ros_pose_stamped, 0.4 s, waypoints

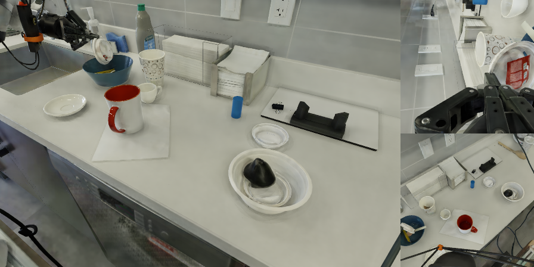R 581 294 162, 35 -92 -19, -8 18 -98, 2. Camera 84 -421 396, 66 41 -63, 52 -85 0
pose: {position: {x: 0.5815, y: 0.2939, z: 0.1625}, orientation: {x: -0.144, y: 0.759, z: -0.626, w: 0.109}}
gripper: {position: 0.0017}

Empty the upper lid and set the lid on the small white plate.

pose: {position: {x: 0.5883, y: 0.3061, z: 0.1638}, orientation: {x: -0.129, y: 0.715, z: -0.676, w: 0.122}}
gripper: {position: 0.0000}
